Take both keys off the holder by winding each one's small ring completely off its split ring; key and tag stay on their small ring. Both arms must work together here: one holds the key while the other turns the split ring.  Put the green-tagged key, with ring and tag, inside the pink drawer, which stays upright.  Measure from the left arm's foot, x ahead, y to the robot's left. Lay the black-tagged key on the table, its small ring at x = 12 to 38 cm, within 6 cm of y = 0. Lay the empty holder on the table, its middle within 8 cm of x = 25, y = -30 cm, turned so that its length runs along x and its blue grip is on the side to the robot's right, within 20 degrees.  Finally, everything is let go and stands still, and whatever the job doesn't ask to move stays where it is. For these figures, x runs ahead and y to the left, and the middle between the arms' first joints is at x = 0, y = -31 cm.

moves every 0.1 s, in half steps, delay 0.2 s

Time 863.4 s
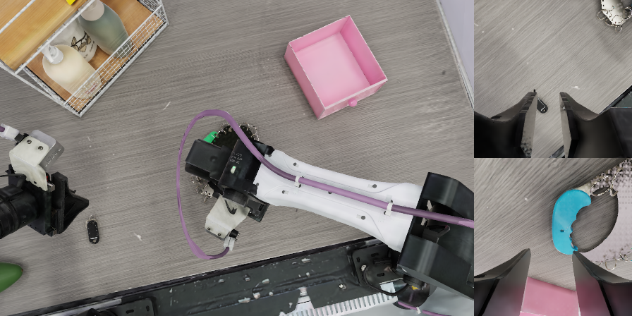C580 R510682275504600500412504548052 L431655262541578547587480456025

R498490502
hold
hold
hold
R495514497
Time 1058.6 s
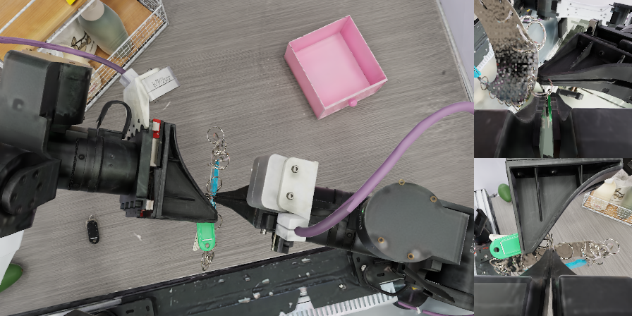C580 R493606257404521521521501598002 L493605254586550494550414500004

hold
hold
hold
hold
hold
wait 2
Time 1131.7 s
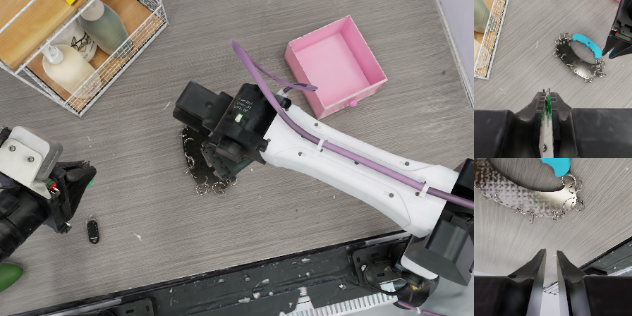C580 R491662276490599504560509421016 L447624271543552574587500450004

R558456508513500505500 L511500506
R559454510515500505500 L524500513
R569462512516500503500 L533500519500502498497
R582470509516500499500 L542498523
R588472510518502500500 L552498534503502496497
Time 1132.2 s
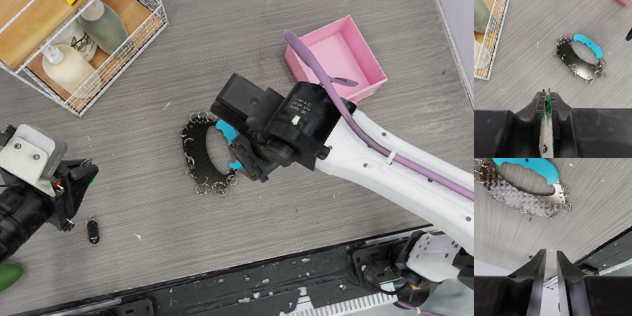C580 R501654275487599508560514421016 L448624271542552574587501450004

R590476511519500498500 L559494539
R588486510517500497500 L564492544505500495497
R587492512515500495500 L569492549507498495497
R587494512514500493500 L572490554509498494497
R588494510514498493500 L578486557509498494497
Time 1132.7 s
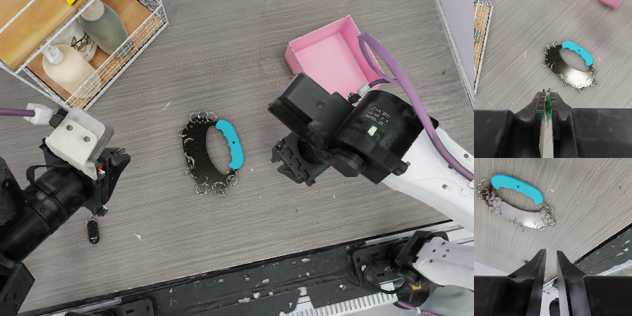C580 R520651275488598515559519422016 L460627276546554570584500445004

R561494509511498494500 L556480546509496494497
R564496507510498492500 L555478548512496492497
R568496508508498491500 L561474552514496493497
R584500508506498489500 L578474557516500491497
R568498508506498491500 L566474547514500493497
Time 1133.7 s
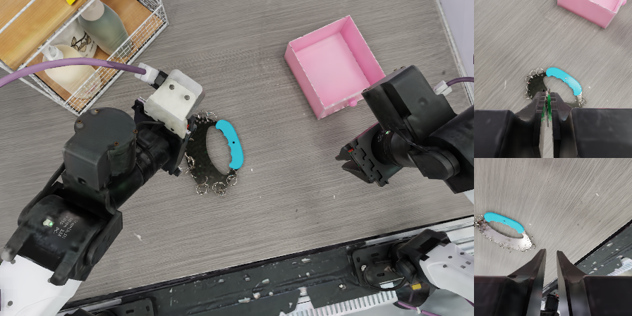C580 R548650276495598520559520422016 L484635290549554569581500442004

R571500503504494491500 L569476549515500489497
R583502503502494488500 L584480557515502489497
R567500502502494492500 L574482546513502488497
R561498501502490492500 L572486546512500490497
R561498501502490492500 L574482548515500489497
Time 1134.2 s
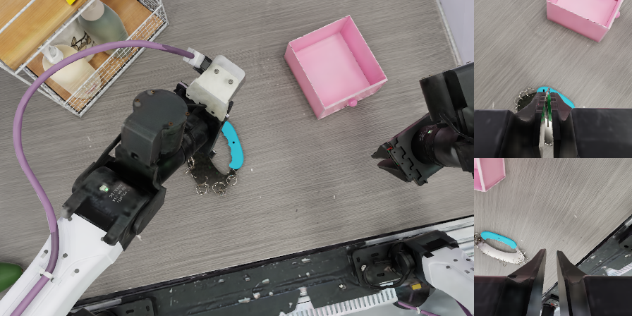C580 R563650277500598522557518420016 L496641297551552568580500439004

R573500503502492492500 L586482555515502489497
R559498502501494494500 L576482547513502488497
R549498502501490494500 L574486544513502488497
R542498503501490496500 L576486547513500488497
R546498506503492496500 L589486554513502488497
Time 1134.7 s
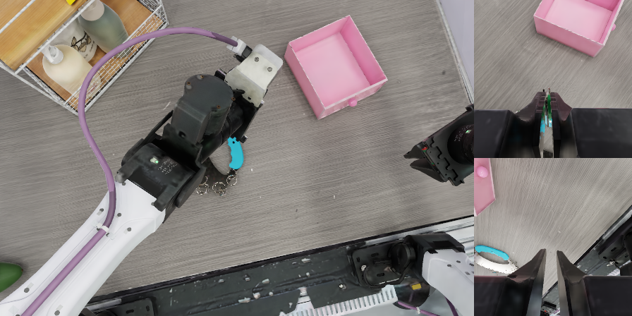C580 R576650277504598521557515419016 L507646304553551567578501437004

R538498506503494496500 L576484545511502488497
R525498507503494496500 L577486543510502490497
R516498510503494496500 L577486543510502490497
R516498510504496499500 L590486550513502488497
R514498511 L578486539510502490497
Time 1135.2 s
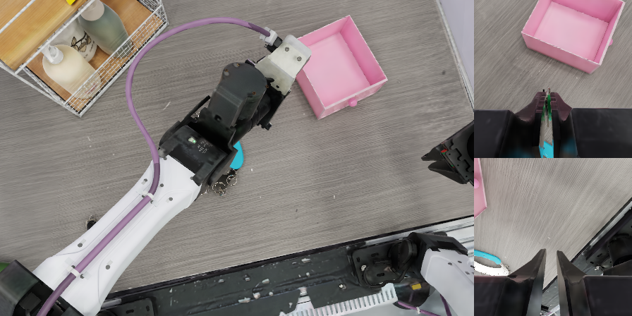C580 R583650276505598520559513421016 L518652310555550567577501436004

R510496512 L576492536508502489497
R503496513 L578488539508502489497
R501498515 L590486550510502490497
R501496515 L574486536508502491497
R501496515 L571490529506504493497
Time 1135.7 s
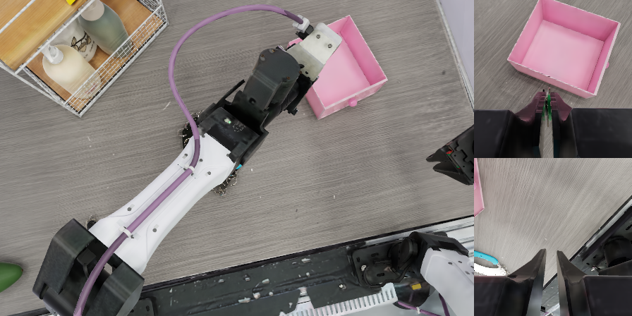C580 R585650275506598520561513421016 L532655319558546567575501434004

R501496515 L564490524504502493497
R501498513 L565484530506502493497
R501496513 L557490520503502495497
R501496513 L549496512
R502496509 L543494507
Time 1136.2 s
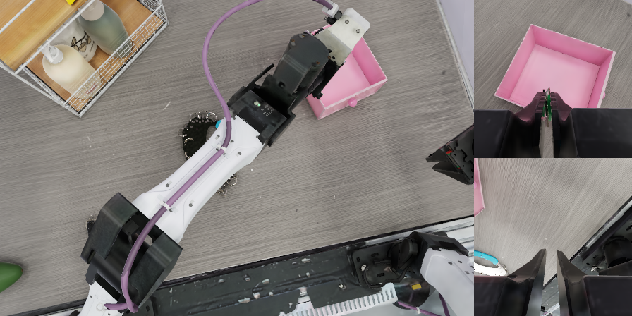C580 R585650275505598520561513422016 L543657326561542567574501432004

R501496506 L539490508
R501496504 L534488505500502498497
R500496502 L530490502
R500496502 L527490499
L529490500
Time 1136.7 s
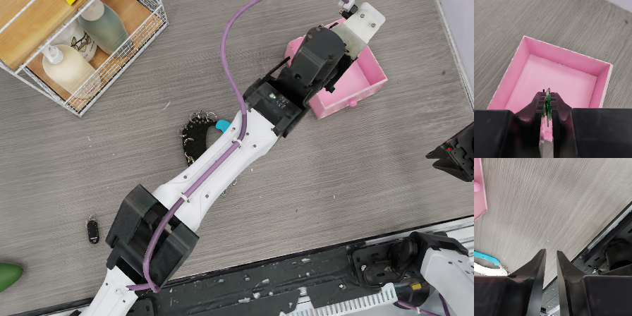C580 R585650277505598522561514422016 L550658330562541567573501431004

L531490500
L529488498
L524488495
L518488492
L516486493
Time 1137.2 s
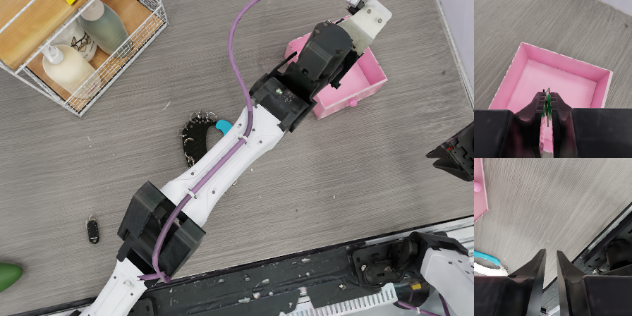C580 R585650277505597522561514422016 L552658332562541566573502431004

L516484493
L516486493
L514488493
L509492496
hold
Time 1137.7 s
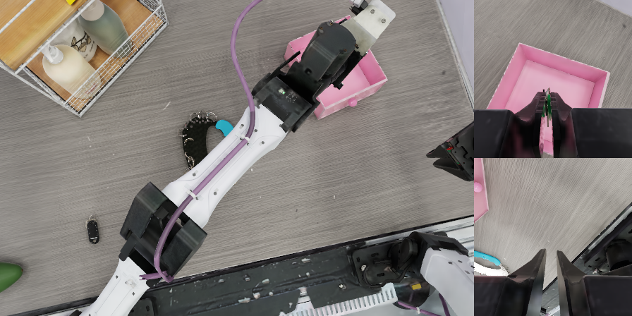C580 R585650277505597522561514422016 L553658331562542566572502431004

L497500504
L495502503
L495502503
L495500503
L497500504
L497500504
L497500504
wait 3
L498504502
L500510500
L500528500495502503497
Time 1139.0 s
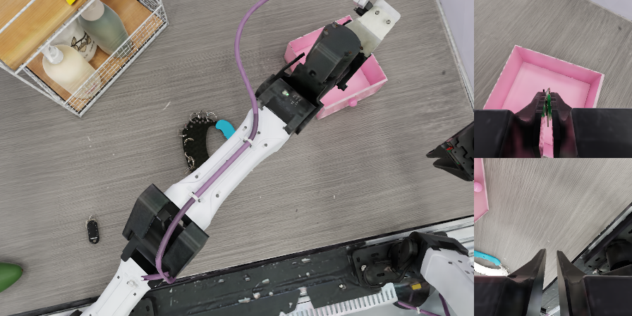C580 R585650277505597522561514422016 L555657330563541566572501431004

L502548500493502505497
L504568503490502508497
L504578501487502512497
L504572501487502512497
L502560500490502510497
L502548498492502509497
L500538498492502507497
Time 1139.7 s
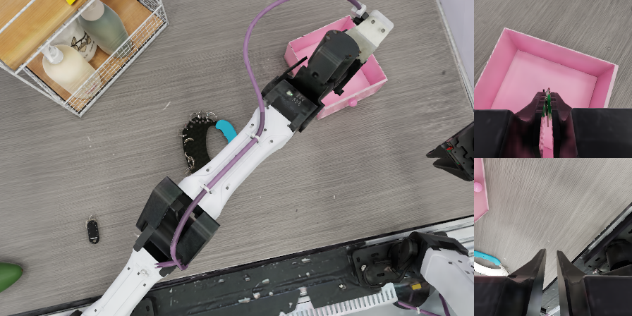C580 R585650277505597522561514422016 L556670331560548563572501431004

L500530498494502507497
L498524498495502505497
L499522496495502505497
L499522496495502505497
L501516496
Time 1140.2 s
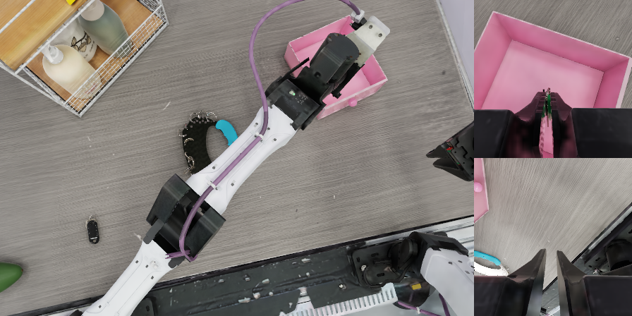C580 R585650277505597522561514422016 L556676332559552562572501431004

L499518496
L499520496497502505497
L498516498
L498514498
L497512495
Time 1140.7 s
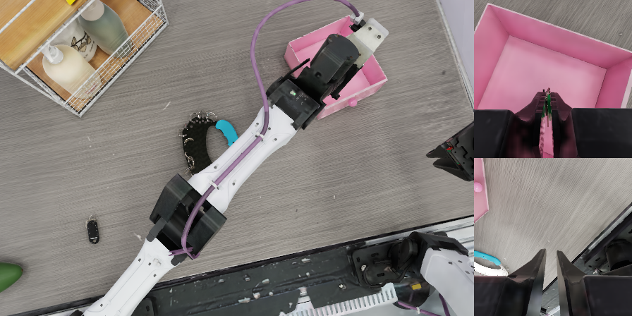C580 R585650277505597522561514422016 L556679332558554561572501431004

L499504496
L500500498
hold
hold
hold
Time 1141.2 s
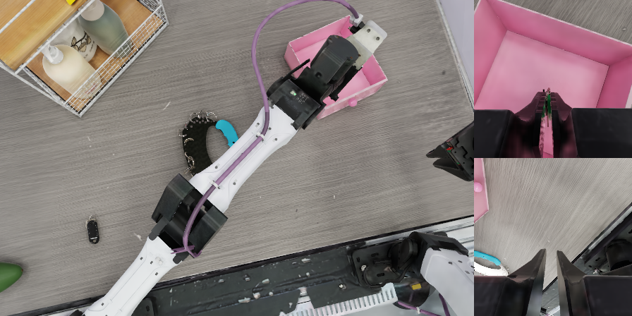C580 R585650277505597522561514422016 L556681331557556560572500431004

hold
L502498500500502498526
L500500500500500498526
L500500500500500498523
hold
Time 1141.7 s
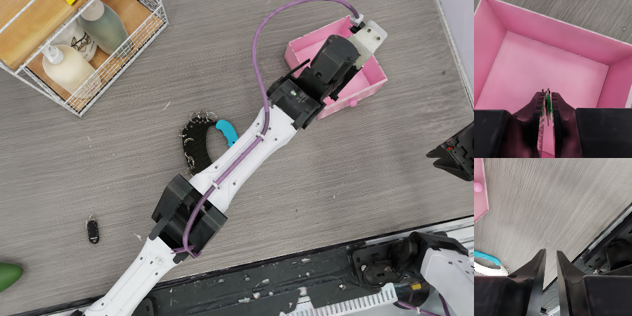C580 R585650277505597522561514422016 L556680331557556560572501430017

hold
L500496500
L500494498
L499494496
L498488498
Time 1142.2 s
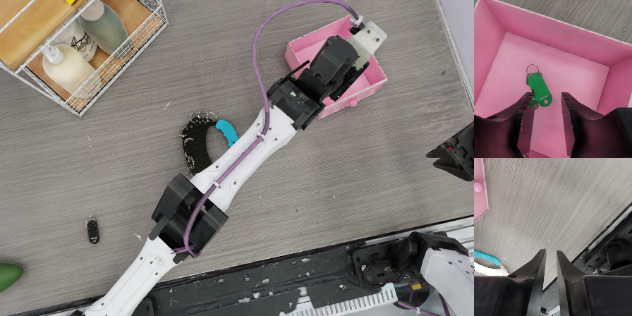C580 R585650277505597522561514422016 L556682332558555560572501430029

L498486500
L500482502
L500482500
L500482500
L500484500
L500484500
L500490500
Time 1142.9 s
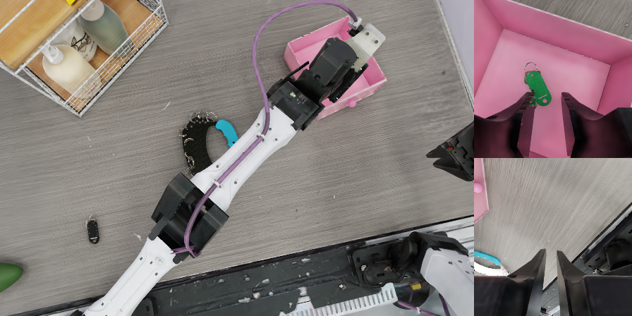C580 R585650277505597522561514422016 L556682331557556560572501430029

hold
hold
L500508500
L500506500
L500504502
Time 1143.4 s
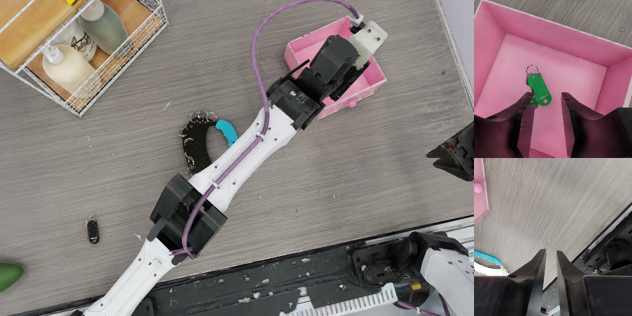C580 R585650277505597522561514422016 L556680331558555560572501430029

L500504502
L500504502
L502504500
L502504500
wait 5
L500504502
L500506500
L500508500
L500508500
L500508500
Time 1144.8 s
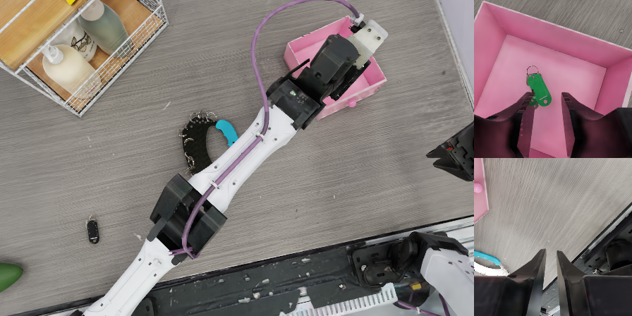C580 R585650277505597522561514422016 L556679331558555560572501430029

L498510500
L498514498
L498514498
L497500495
L493486492500500500500
L488462487505500495500
L485436483510500492500
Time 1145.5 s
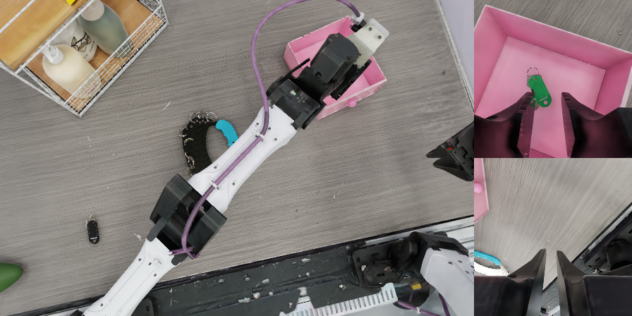C580 R585650277505597522561514422016 L556679331558554560572501430029

L487388485515500485500
L493348492525500477500
L502356502525500477500
L494358499523500476500
L488364498523498478500
